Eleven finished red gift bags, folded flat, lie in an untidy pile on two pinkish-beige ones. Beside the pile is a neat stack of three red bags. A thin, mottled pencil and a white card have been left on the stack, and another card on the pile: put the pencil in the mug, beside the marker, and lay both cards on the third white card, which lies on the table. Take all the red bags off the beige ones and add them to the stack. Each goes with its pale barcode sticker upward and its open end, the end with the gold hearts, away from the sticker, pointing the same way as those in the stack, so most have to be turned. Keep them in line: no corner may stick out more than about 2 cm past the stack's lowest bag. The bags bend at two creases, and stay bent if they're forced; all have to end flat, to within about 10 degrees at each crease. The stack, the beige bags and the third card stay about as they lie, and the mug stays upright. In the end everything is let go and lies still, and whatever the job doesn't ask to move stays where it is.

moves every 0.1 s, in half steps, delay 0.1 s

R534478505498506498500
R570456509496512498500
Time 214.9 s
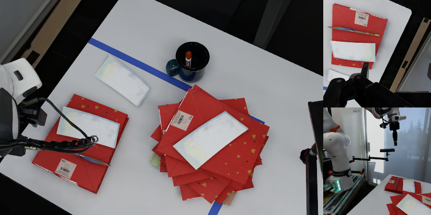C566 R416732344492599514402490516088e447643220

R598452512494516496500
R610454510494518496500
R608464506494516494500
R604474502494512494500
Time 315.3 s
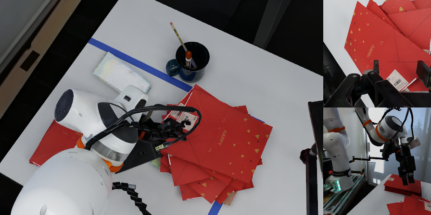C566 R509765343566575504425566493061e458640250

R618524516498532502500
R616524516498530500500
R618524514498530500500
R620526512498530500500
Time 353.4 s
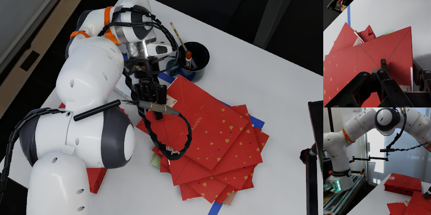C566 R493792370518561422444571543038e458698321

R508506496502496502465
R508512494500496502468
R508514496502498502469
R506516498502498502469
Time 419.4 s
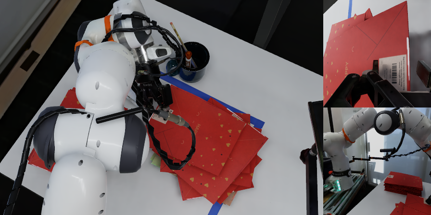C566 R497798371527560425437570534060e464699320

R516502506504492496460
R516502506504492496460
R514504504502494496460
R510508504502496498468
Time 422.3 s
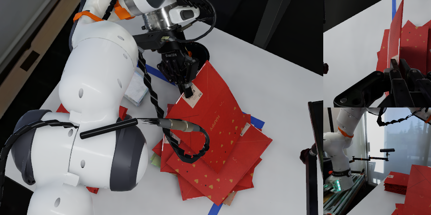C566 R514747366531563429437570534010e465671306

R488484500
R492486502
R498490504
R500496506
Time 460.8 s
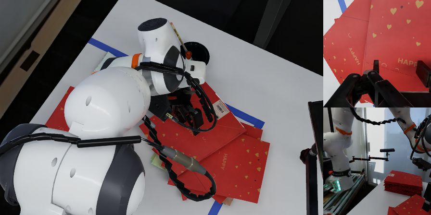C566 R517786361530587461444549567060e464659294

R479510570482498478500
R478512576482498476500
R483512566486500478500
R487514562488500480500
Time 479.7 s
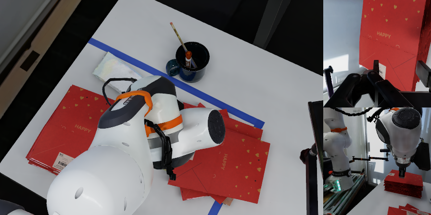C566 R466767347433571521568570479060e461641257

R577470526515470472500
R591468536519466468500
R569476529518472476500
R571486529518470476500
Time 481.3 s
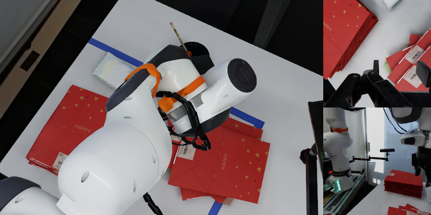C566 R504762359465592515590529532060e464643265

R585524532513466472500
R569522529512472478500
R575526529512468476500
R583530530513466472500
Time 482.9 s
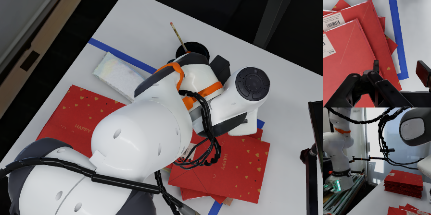C566 R542774370500596528564478574060e471652281

R547556529512472478500
R542564523512472478500
R536564523512474478500
R534564523512474478500
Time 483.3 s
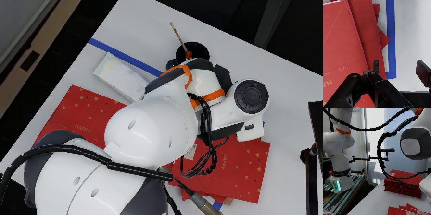C566 R549782373507594535551467579060e475656285

R526552517508480484500
R520548514506482486500
R514542514506482486500
R512540512506484488500
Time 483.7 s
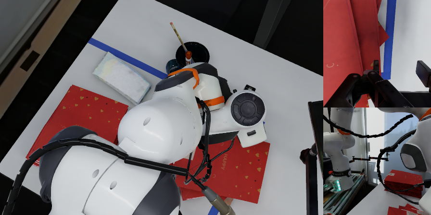C566 R552788374511591539542460582060e479659288

R510540510504484488500
R510538508504486490500
R508538508504488490500
R508536508504488490500
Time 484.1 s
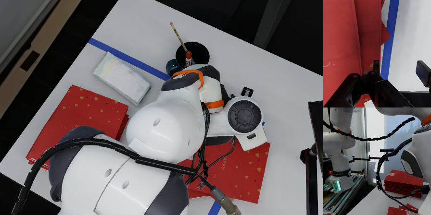C566 R553791375513590542535456583060e482661289

R508538506504490490500
R508532506502492492500
R506528506500494494500
R504522506500494496500
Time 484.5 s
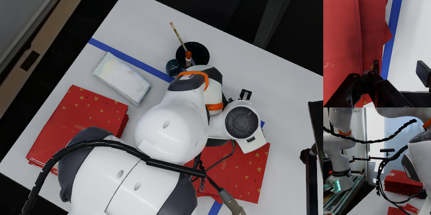C566 R553794375515588544531453583060e485663289

R502518506
R502518504
R504518502
R504516502
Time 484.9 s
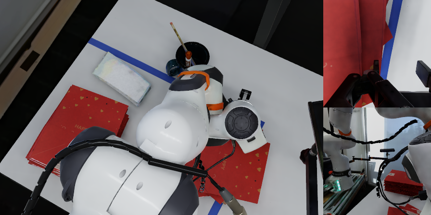C566 R553794376515588545529453583060e486663289

R502512502
R502506502
hold
hold
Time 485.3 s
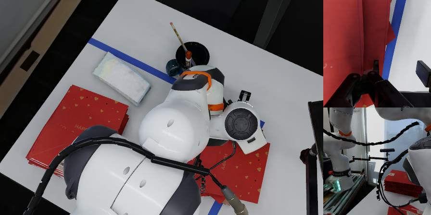C566 R554797376515588544528453584060e486665290

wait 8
R494490486
R489482472
R483482456
R477482440
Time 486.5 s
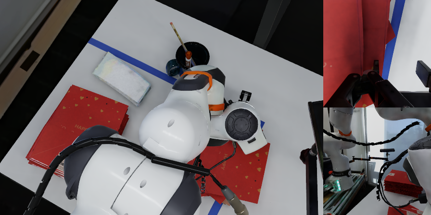C566 R554796375515588545528453584060e487664290

R473484433
R471484429
R471470431
R471454437
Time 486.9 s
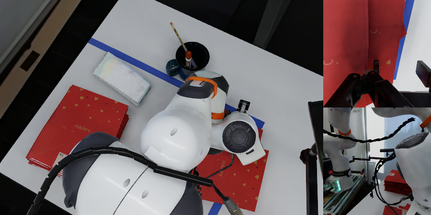C566 R552796367515588545529453583060e487661285

R463448427504494502500
R452448417510490504500
R446454405514488508500
R458464425512488506500
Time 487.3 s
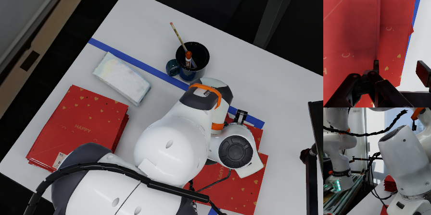C566 R549791358515587547528451583060e484656278

R456470425514486506500
R451478427516486506500
R442482419518484508500
R453482435514488506500
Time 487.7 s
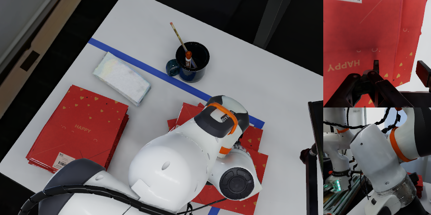C566 R543790346509584553525446581060e481650270

R455482433516488506500
R451482429518488506500
R446486419520486508500
R459484433516490506500
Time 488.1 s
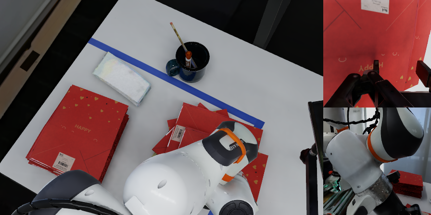C566 R538790337504581558522443579060e479648265

R459484431516490504500
R455486431518488504500
R451488427520488506500
R459488437516490506500
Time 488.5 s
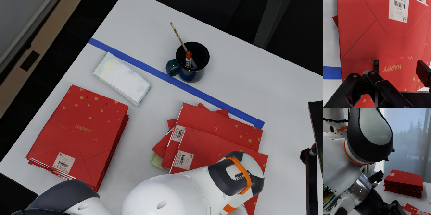C566 R533791326499577563519438576060e477646260

R465490443516492504500
R467490453514490504500
R467490459512490504500
R471490461510490504500
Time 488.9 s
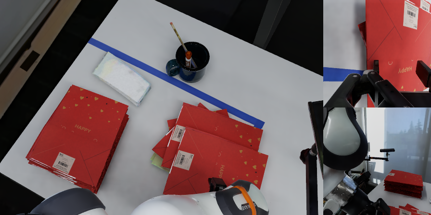C566 R529792318496573568519433572060e477645257

R475490466508492504500
R477488472508492502500
R480488476506494502500
R480488478506494502500
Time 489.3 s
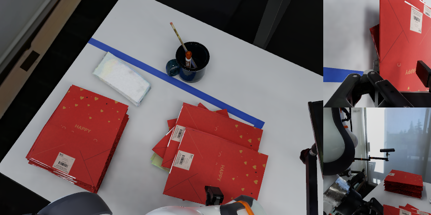C566 R527793314494571570517431571060e477645255

R480488478506494504500
R482488476506494504500
R484488480506494504500
R488486486504494502500
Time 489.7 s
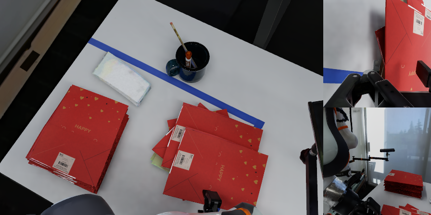C566 R526794311492570571517430570060e478645254

R488486492504496502500
R488486494
R488486494
R490486494
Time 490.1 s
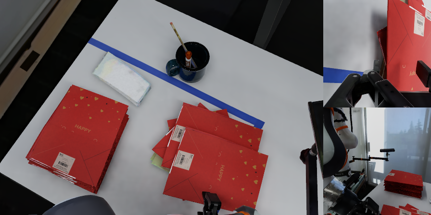C566 R525794311492569572517430569060e478645254

R492486494
R496488496
R496492498
R498496500
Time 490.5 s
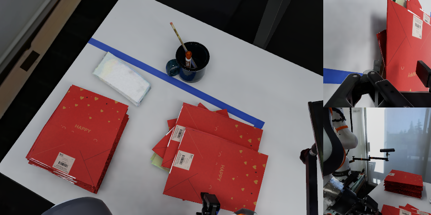C566 R524792310491568573515429568060e477644253

hold
hold
hold
hold
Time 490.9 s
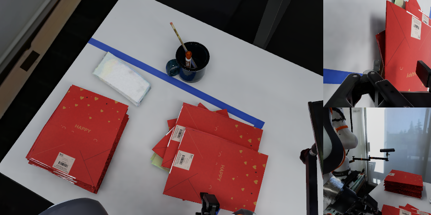C566 R524792310491568573516429568060e476644253

R502522518498504502500
R503542536498508502500
R507558552498508500500
R511574560
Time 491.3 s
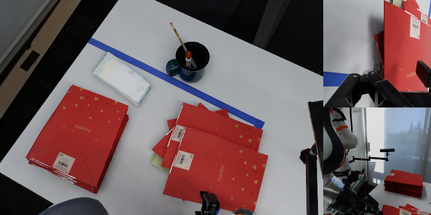C566 R524793312492567574519428567060e477644254

R515570546
R517562532496498496500
R516548518496498496500
R516538510496500494500
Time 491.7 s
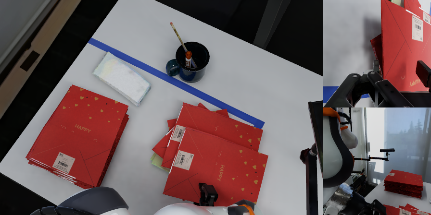C566 R524798318491567574520428567060e483647258

R514530508496500494460
R512526506496500494460
R510526504496500494460
R510526504496500494460
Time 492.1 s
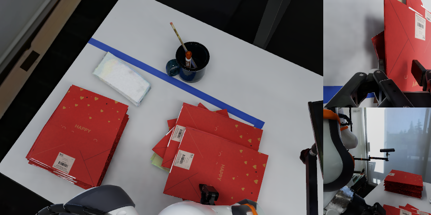C566 R525799318491567574520428567043e485648258

R506524504496500496463
R504520504496500498471
R502516502496500500471
R500514498494500500471
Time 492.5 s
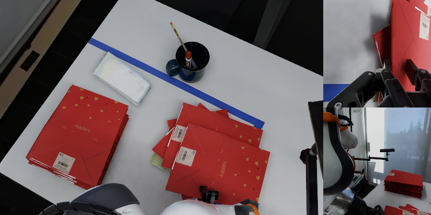C566 R526800319493567574518428567030e486649259

R498514496
R496514494
R496514494
R496514492
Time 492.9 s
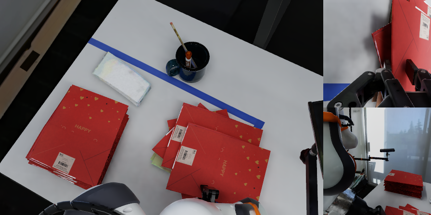C566 R526800320493567574517428567030e485649259

R496482486
R494452478
R496414486
R496378494
R496356510498502502472
R494346524498502502475
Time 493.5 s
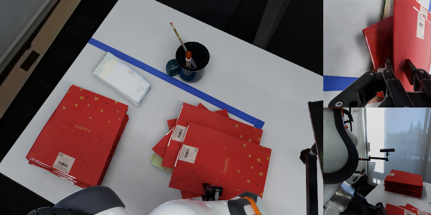C566 R529791321493568573517429568023e478645256

R491352538498502502478
R491362548498502504481
R485374530498502504484
R482384510496500504487
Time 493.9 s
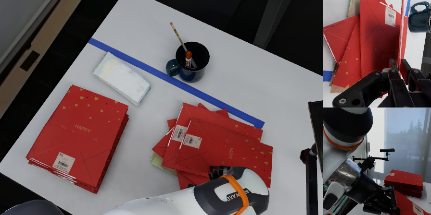C566 R531771330494567574517428567011e463641251

R482418492496500504489
R482448482498500504491
R478472482498500504491
R474486481498500506491
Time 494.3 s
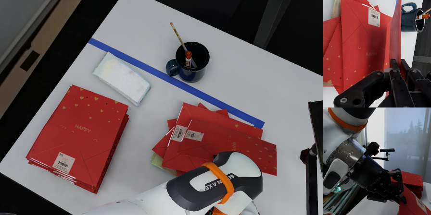C566 R532763331495568573517428568010e456640248

R474488481498500506491
R476486482
R480484486
R486482490
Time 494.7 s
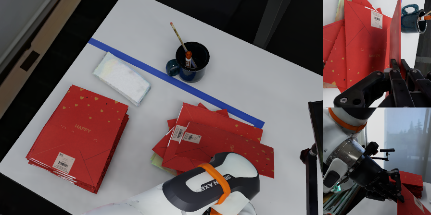C566 R530763330494569572518430569010e454640248

R490486494
R496490496
hold
R504502500
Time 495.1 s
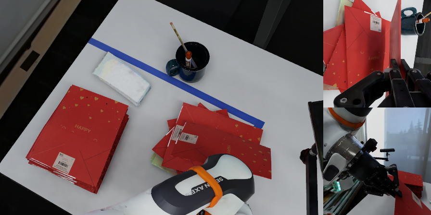C566 R528761329493569572519430568010e451639246

R504504502
R504504502
R504504502
R504504502
R504506502
R504504504
R504504504
R504504504
